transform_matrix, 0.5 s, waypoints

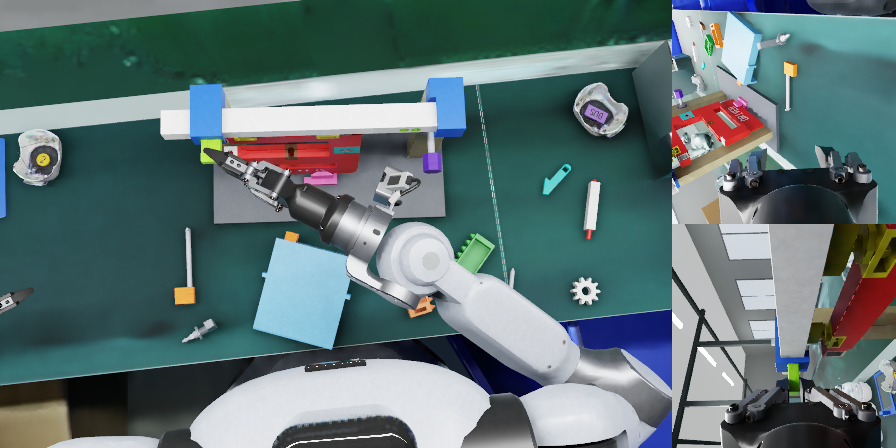R 391 127 304, 56 83 -1, -1 0 -100, 12. L 252 427 179, 41 -71 -56, 0 62 -79, 56. Camera 120 -3 1273, 17 -2 -99, -11 -99 0
right matrix: 0.827 -0.009 0.562 0.391 -0.562 -0.004 0.827 0.127 -0.005 -1.000 -0.009 0.304; gripper: 0.012
left matrix: -0.910 -0.004 0.415 0.252 -0.328 0.618 -0.714 0.427 -0.254 -0.786 -0.564 0.179; gripper: 0.056

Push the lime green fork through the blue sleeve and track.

right matrix: 0.829 -0.011 0.559 0.392 -0.559 -0.001 0.829 0.127 -0.008 -1.000 -0.007 0.304; gripper: 0.026
left matrix: -0.910 -0.003 0.415 0.253 -0.327 0.619 -0.714 0.427 -0.254 -0.786 -0.564 0.179; gripper: 0.057
